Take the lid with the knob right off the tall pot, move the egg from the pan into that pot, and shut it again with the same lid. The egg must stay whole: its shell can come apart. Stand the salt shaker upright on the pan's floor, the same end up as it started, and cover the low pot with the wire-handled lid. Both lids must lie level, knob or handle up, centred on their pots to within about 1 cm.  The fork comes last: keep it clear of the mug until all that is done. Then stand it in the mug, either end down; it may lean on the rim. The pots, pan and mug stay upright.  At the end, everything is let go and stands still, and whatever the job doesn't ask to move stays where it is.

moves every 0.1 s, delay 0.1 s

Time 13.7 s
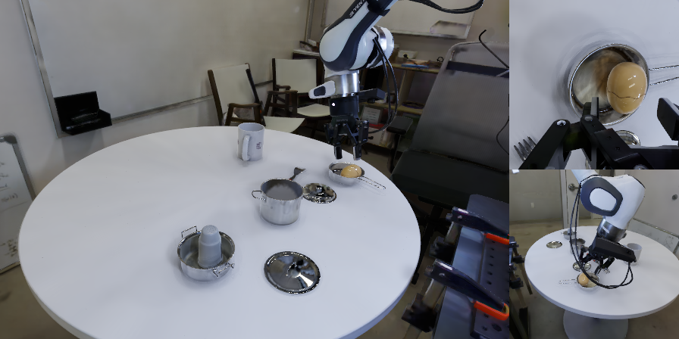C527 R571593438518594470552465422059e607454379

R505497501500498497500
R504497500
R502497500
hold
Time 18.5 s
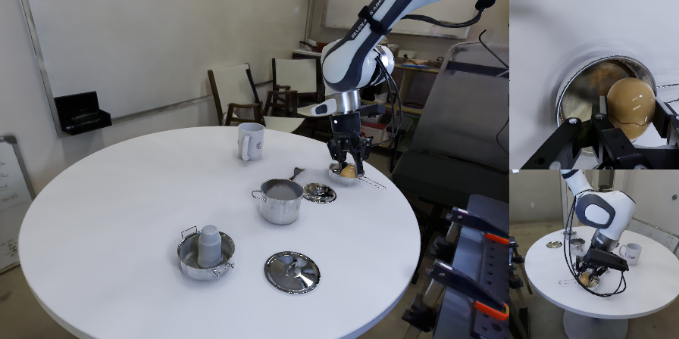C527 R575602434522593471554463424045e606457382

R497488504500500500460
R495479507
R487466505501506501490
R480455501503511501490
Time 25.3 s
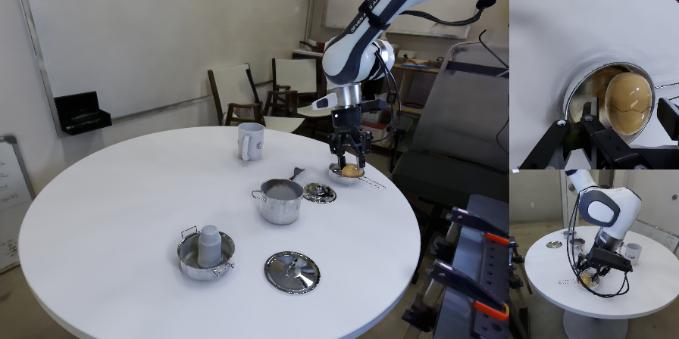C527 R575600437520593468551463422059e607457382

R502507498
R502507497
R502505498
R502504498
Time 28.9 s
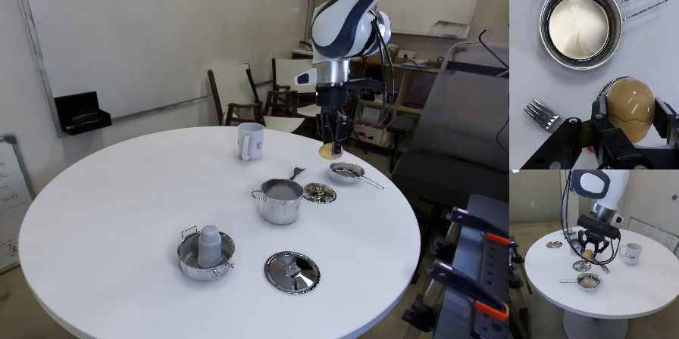C527 R555584426512597478518476404045e604444368

R473479464505518502490
R472479463505519502490
R475480466505518502490
R473480464505518502490
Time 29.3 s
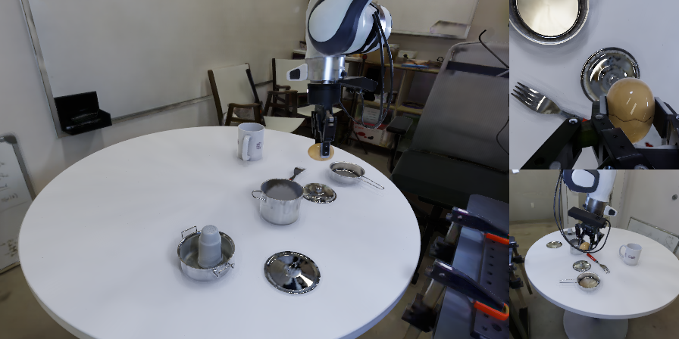C527 R546580417508598483501483401045e603439362

R472480463506519502490
R475481466505518502490
R474482464505518502490
R473484463505519502490
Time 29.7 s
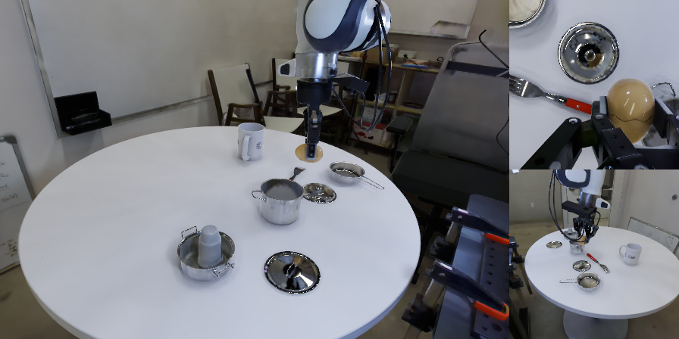C527 R537578408505599489485490402045e601436356

R476486467505517502490
R476490467505517502490
R479493470505516502490
R483495474505515501490
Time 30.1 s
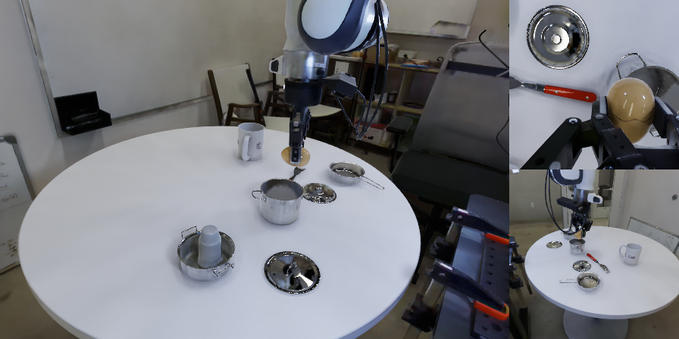C527 R527576399502600493469494405045e599435351

R490495482504511500490
R495499489503509500490
R498501494503508500490
R500503496503507500490
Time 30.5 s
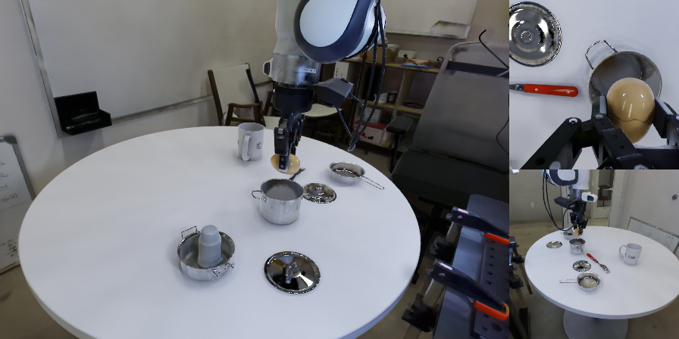C527 R523577393500600496459497409045e597435349

R500505497503506499490
R499506496503505499490
R499507498502504499490
R500508500502504500490
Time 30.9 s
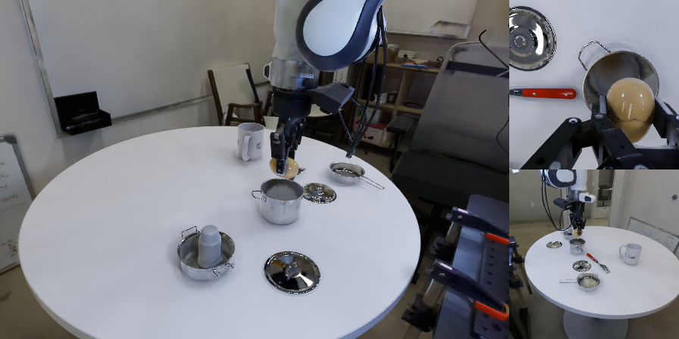C527 R522579391501600499454499411045e596435348

R501509502501503500490
R503507503
R503504503
R503501503
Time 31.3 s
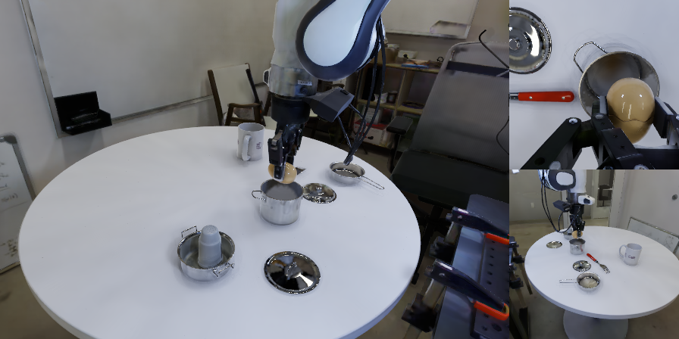C527 R522582391500600499453499412045e595436349

R502499502
R502498502
R501498502
R501498501
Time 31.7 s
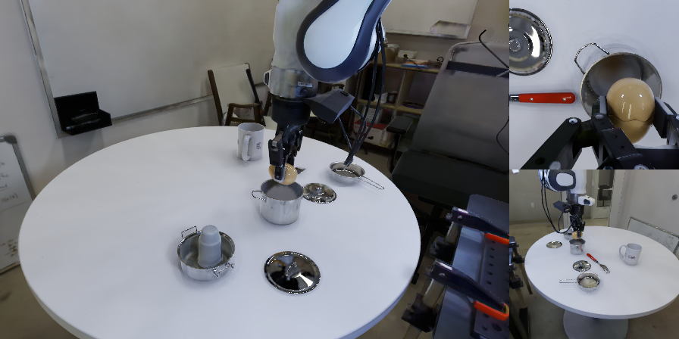C527 R522582391500600499452499412045e594436349

R501498501
R500498500
R500498500
R500498500
R500498500
R500498500
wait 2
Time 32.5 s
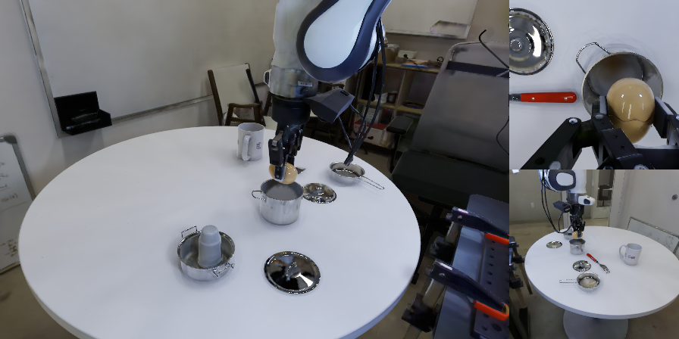C527 R522581392500600500452500412045e594436349

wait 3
R499515502
R496529504
R494535505
R493540504
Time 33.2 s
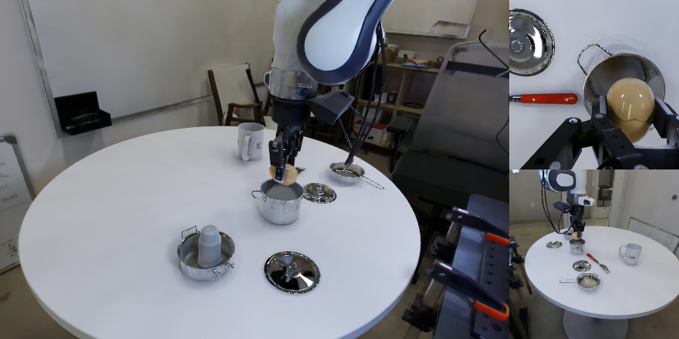C527 R523584392501600500452500412045e593437350

R491540505
R491535505
R491531505
R492525505
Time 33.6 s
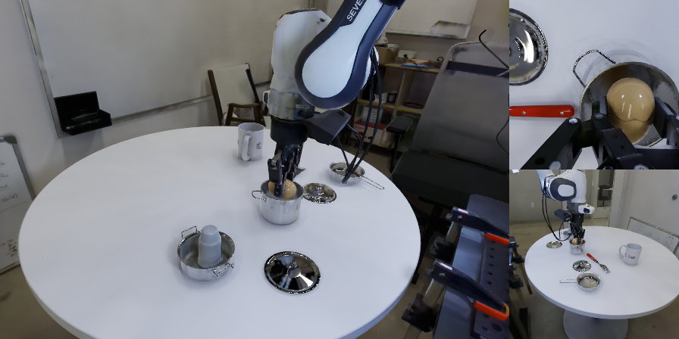C527 R522593392501600499452500412045e588442353

R492521505
R493517504
R494515504
R494512503
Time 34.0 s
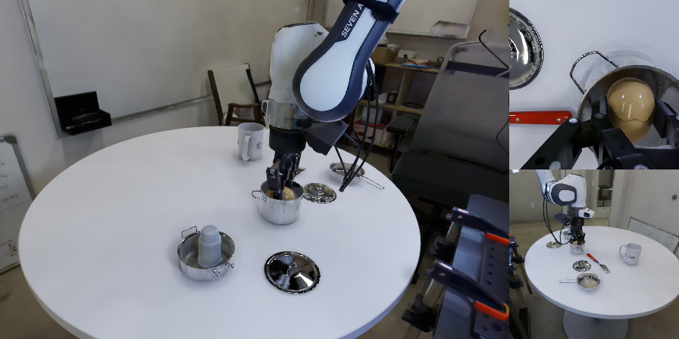C527 R522597392501600499452500412045e586444355

R494511503
R494509504501500501514
R494508504501500501507
R496498503500500501507
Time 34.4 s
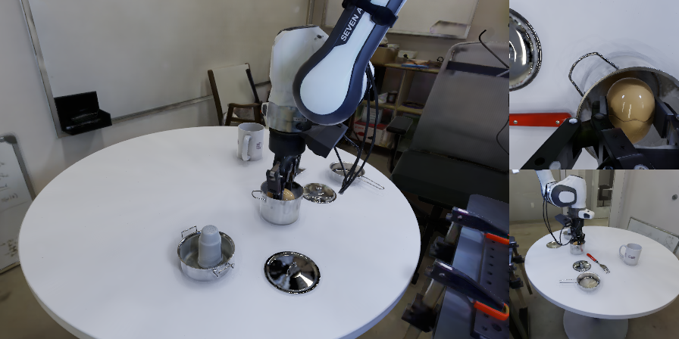C527 R522598392501600500452500412052e586445355

R498488501
R504468499500501500490
R511450498500501500490
R524452505499501500494
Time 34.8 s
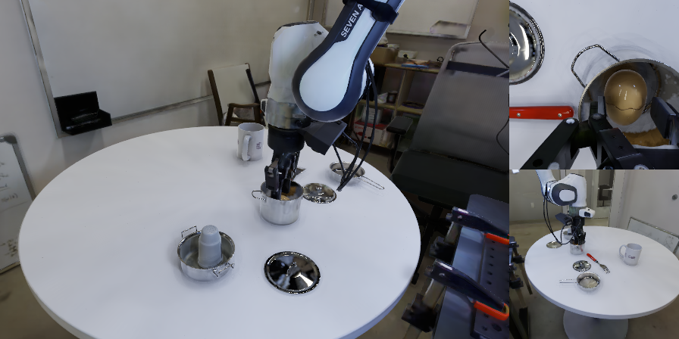C527 R521593393501600501452501412041e588442353

R535461513
R544474519
R537487514497499500500
R535498515497499500500
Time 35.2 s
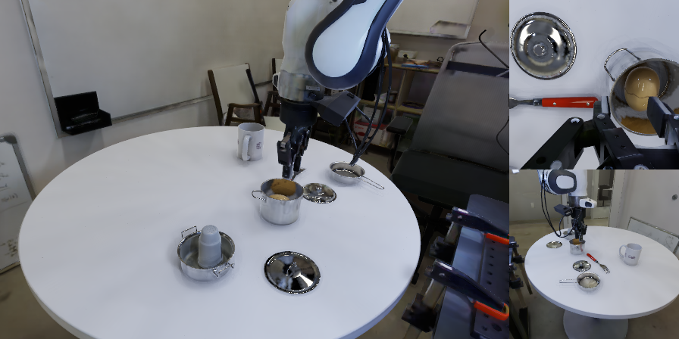C527 R530583400501600503451503413042e595436351

R532505517497499500500
R534508522497499500500
R527507519497499501500
R526513520497499502500
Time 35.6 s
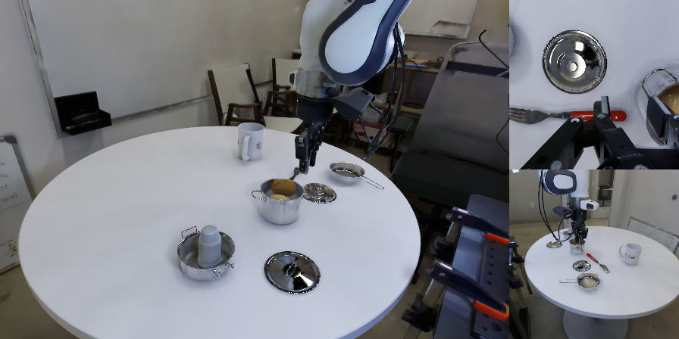C527 R539584407502600502451503413042e599436353

R525519521497499502500
R524524522498499502500
R520530519498499502500
R514532515498499502500
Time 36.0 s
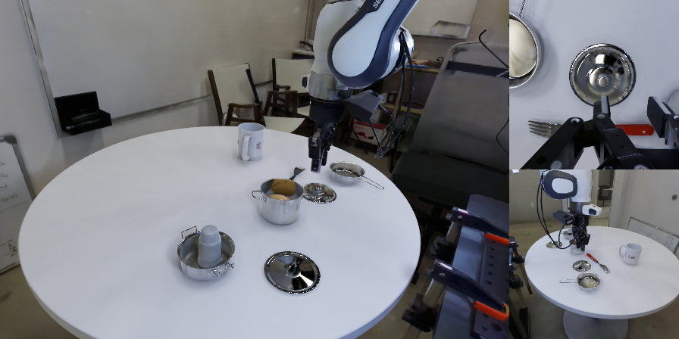C527 R547588413503600501451502413042e600438357

R508531511498499502500
R502525509
R499522507
R497519506
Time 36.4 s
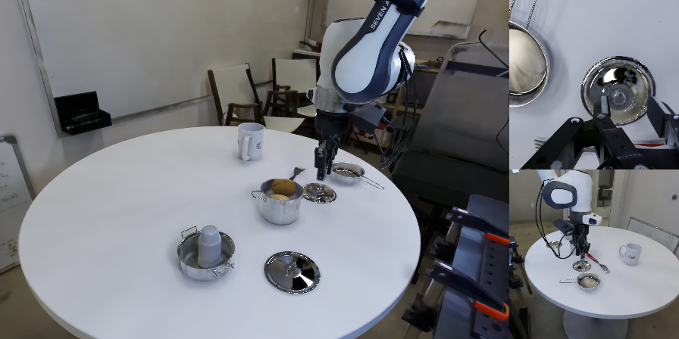C527 R550595415503600501451502413042e598441361

R497517505
R497516505
R498516505
R498515505
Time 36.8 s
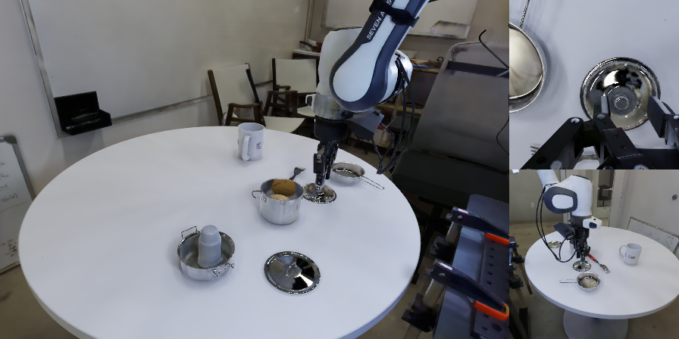C527 R550598415502600500451501413042e597443363

R498514504
R498513504
R498510504
R498509504
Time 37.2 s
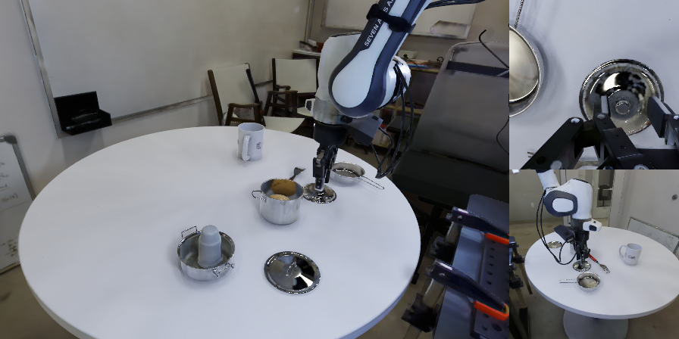C527 R550601415502600500451501413042e596445365

R498507505
R498506504
R498505504
R498505504
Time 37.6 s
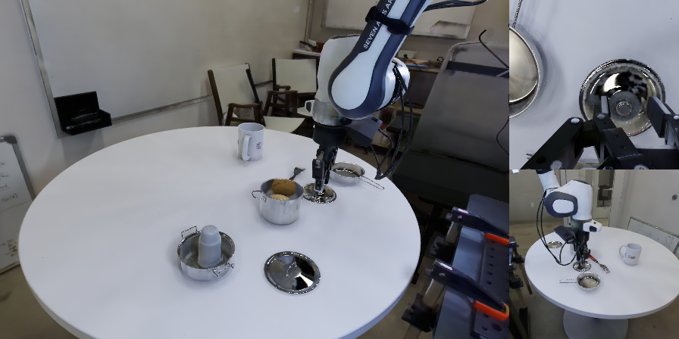C527 R550601415502600500451501413042e595446365

R499505503
R499504502
R499502501
hold
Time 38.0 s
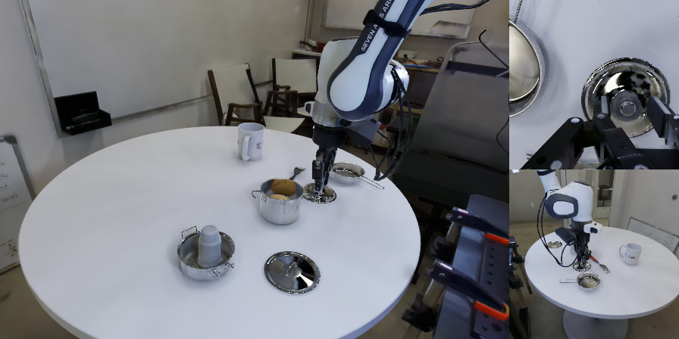C527 R550603417501600500452501412042e595446366

R498499499
R498499498
R499499498
R499499498
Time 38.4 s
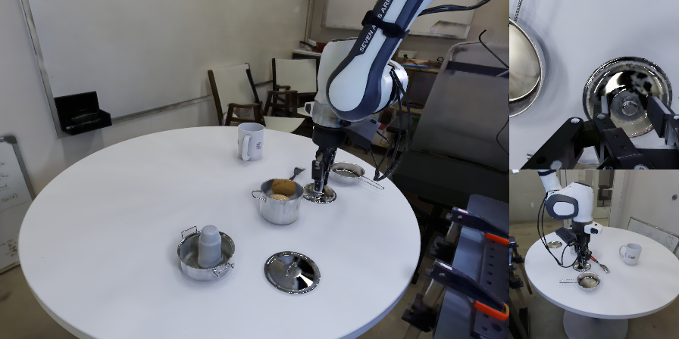C527 R549603417501600500452500412042e595447366

hold
hold
hold
hold
R501499499500500500460
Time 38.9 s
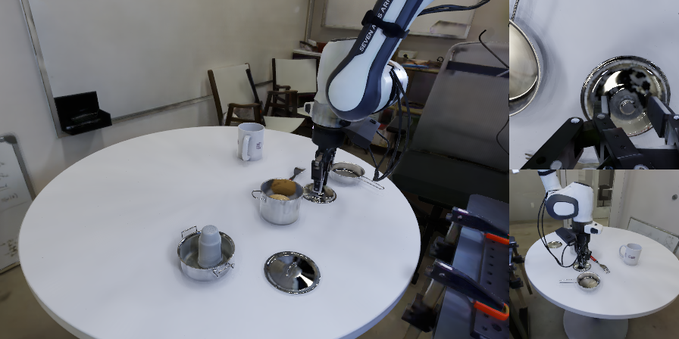C527 R549603416501600500452500412042e595447366

R501499499500500500460
R501499499500500500463
R501498499500500500472
R501498499500500500483
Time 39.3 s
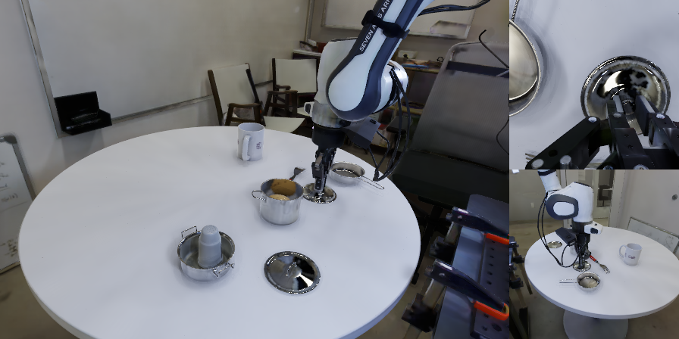C527 R549603416501600500452500412015e595447366

R501498499500500500486
R501496499500500500486
R501494499500500500486
R501484499
R501474499
R498456494
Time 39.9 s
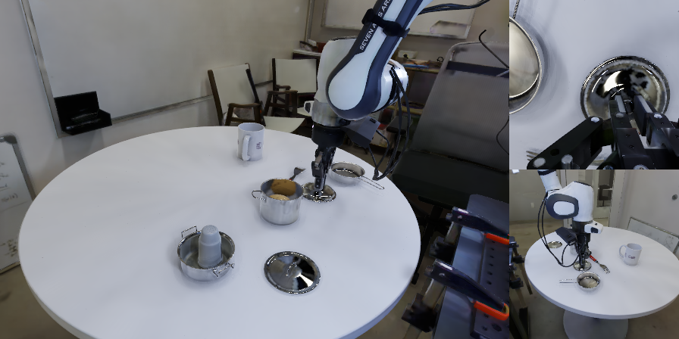C527 R548601417500600500452500412015e596445365

R495441489
R484434477
R474433466
R470448460
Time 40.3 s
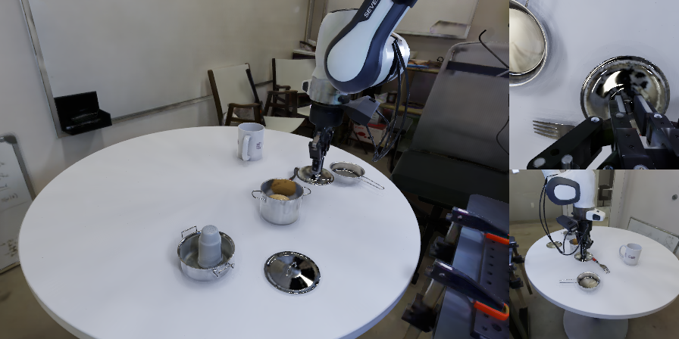C527 R543585415499600500453500412015e600438358

R468464457
R469477458
R480488470
R480495473
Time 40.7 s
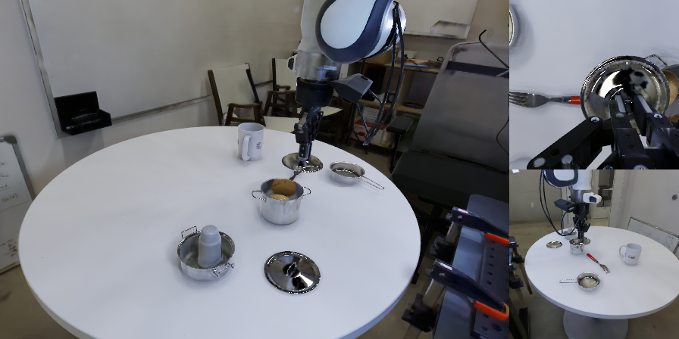C527 R532576403499600500454500411015e601433350

R481498476500503498490
R480499476
R483500480
R486505486
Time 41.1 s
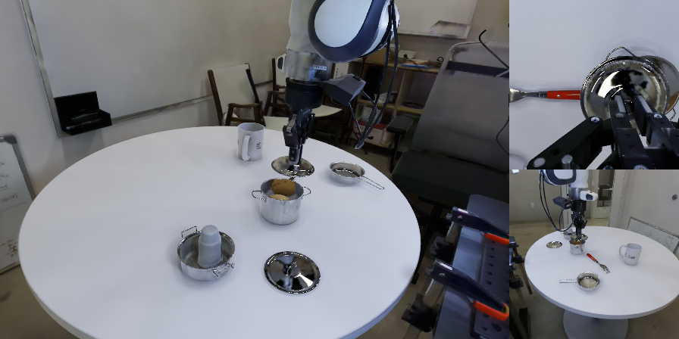C527 R526575396499600500453499412015e600433348

R490509491
R491513494
R491514496
R490514498
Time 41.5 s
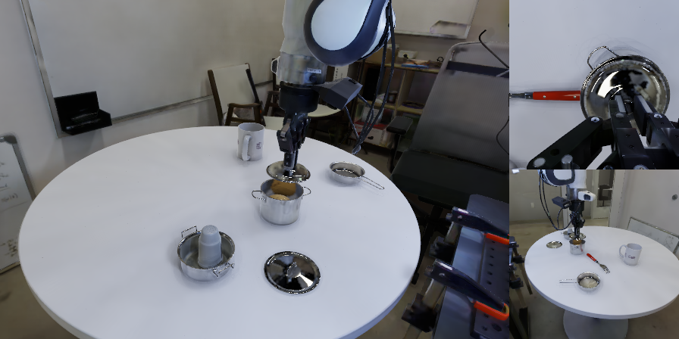C527 R525577393500600499452499412015e598433347

R491511501
R492511503
R493512504
R494513504
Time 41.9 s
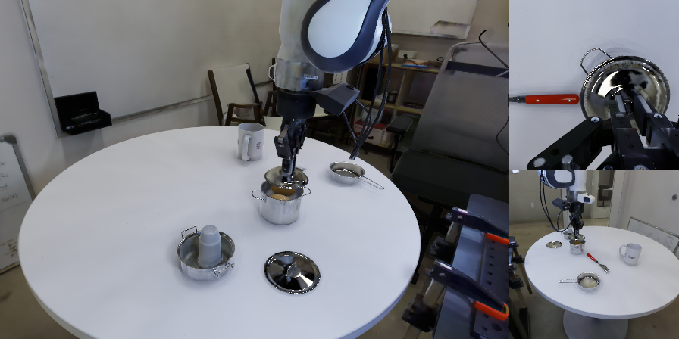C527 R524579392500600498452498412015e597434348

R494512504
R494510505
R494507505
R494505506
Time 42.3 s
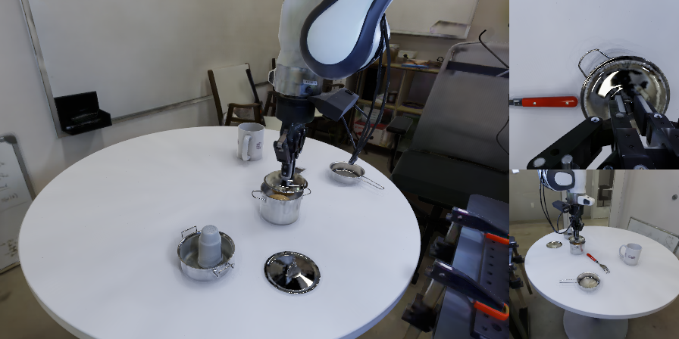C527 R524581391500600498452498412015e596435349

R495504506
R495504505
R496504504
R497503503
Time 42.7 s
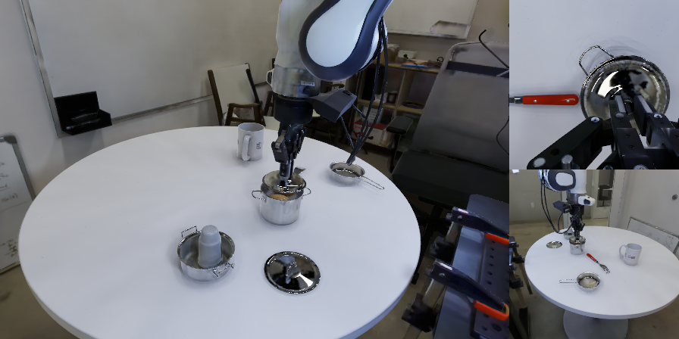C527 R523582392500600499452500412015e595436349

R499502503
R500501502
hold
hold
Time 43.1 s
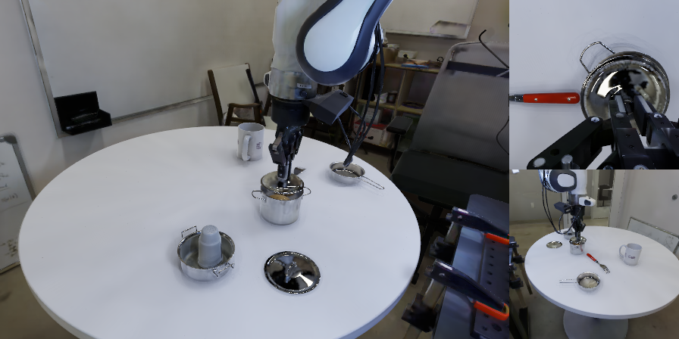C527 R522583393501600500451501413015e594437350

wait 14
R500501500
R499502501
R499505501
R499508501
R500508500
R500510500
R501510500
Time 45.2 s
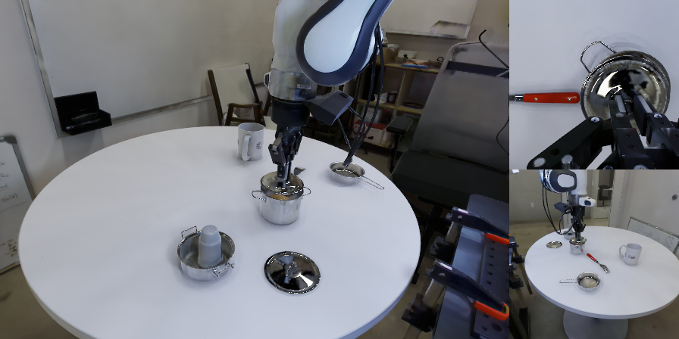C527 R522583393501600500451500413015e593437350

R501510500
R501509500
R501507500
R501506500
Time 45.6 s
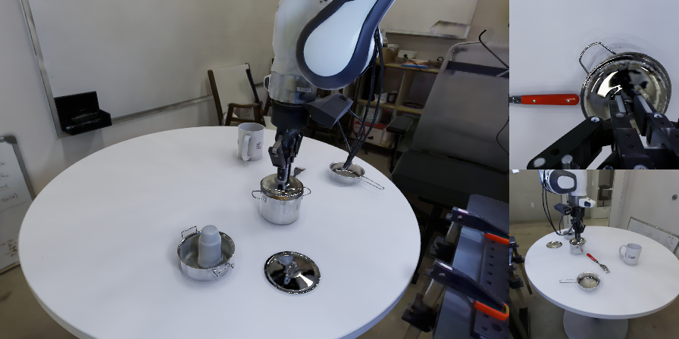C527 R522584393501600500452500412015e593438350

R501506501
R501505501
R501504501
R501502501
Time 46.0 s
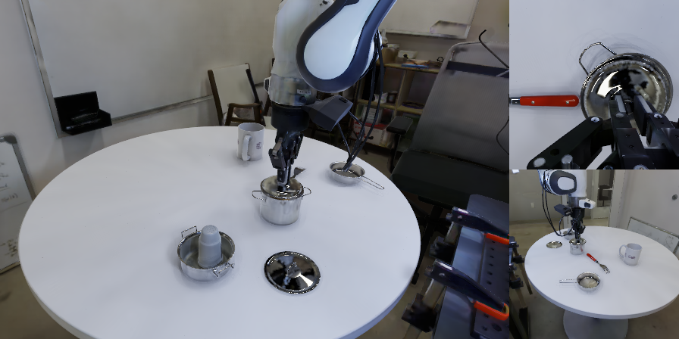C527 R522586393501600500452500412015e593438351

hold
hold
hold
R500500500500500500522
R500500500500500500522
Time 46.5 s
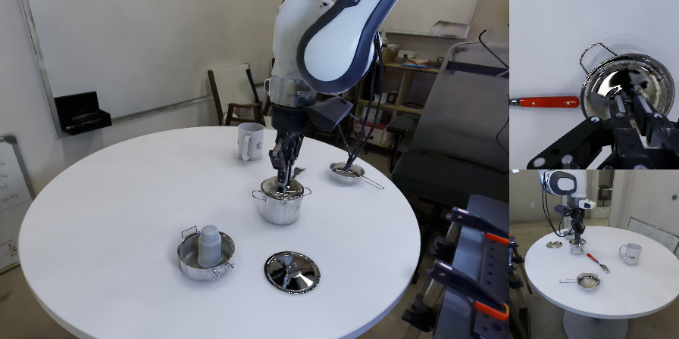C527 R522586393501600500452500413015e592438351

R500489500500499500522
R499479499500499500513
R489466487500496500540
R479455475499494500538
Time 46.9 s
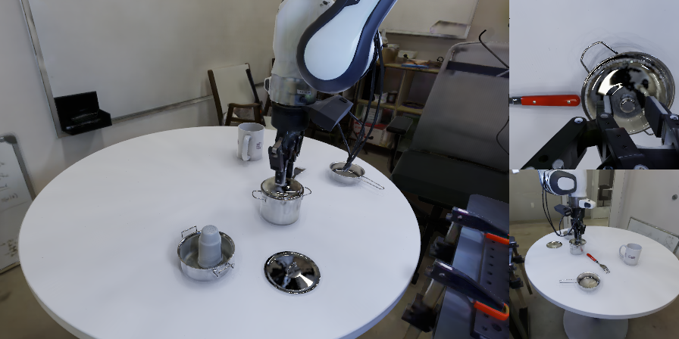C527 R522584393500600501452501412041e593437349

R472459463499492500534
R469468458498492499524
R470479457498494499516
R478488468498496499506
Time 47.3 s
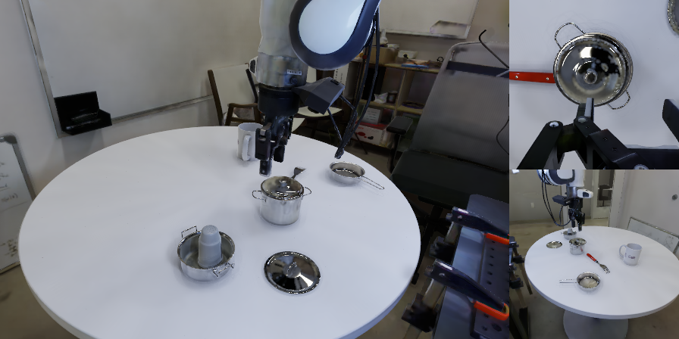C527 R512574383499600501459501409075e594434344

R478493469498496499500
R476496469498496498500
R471498466498495498500
R475499472498496498500
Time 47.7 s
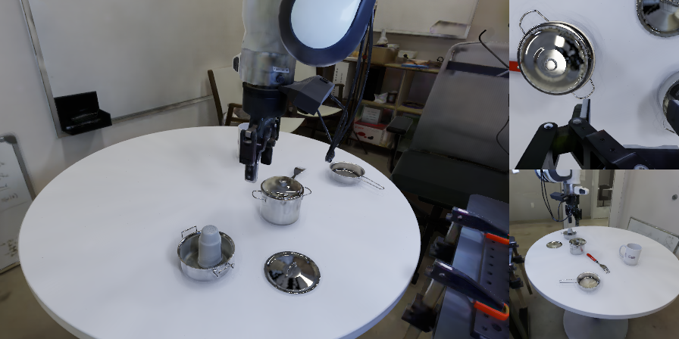C527 R506573373499600501463501407075e592434342

R473503471498495498500
R472506471499495498500
R468509467499494498500
R474508473499496498500
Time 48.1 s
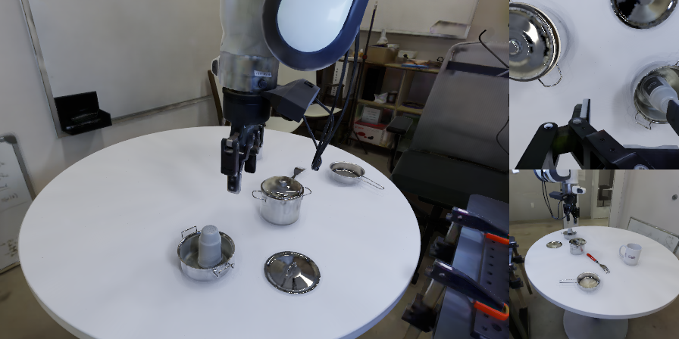C527 R498574364499600501468501405075e588436340

R474514473498496498500
R475520475498495498500
R475524476499495498500
R480529482499496499500
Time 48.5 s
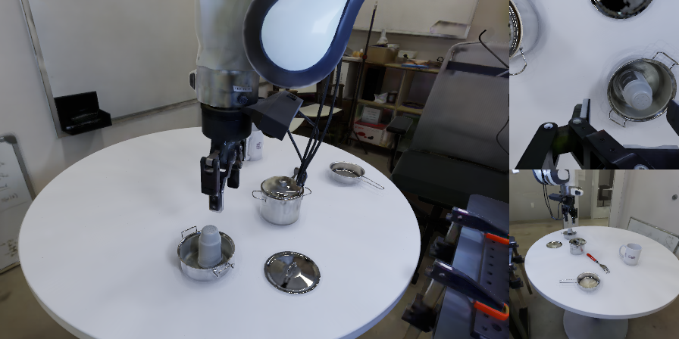C527 R492579356500600501473501404075e583440340

R484531488
R488529495
R491522500
R492517502
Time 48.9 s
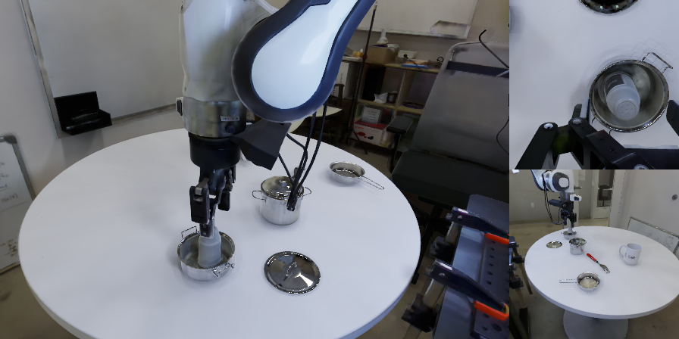C527 R490588353500600500475500403075e577445341

R492513502
R493511501
R493510501
R494510501
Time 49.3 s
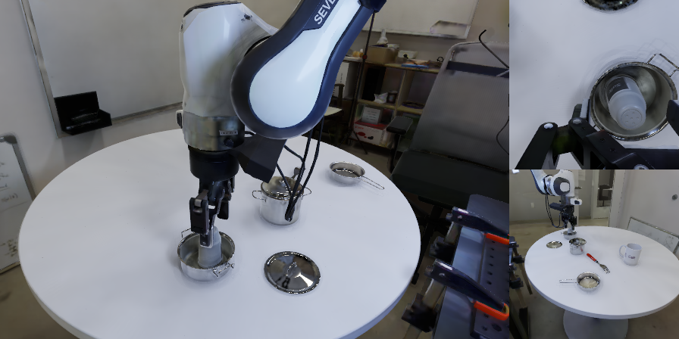C527 R490592353500600500475500403075e575448342

R494510501
R494508501
R494507500
R494504500
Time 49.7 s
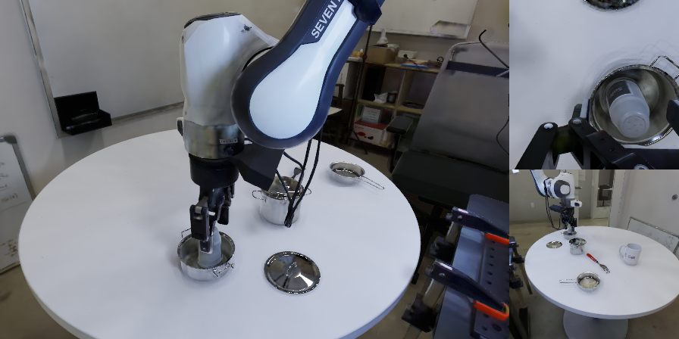C527 R490595353500600500475500403075e574449342

R494503500
R494501501
R494500501
R494500501
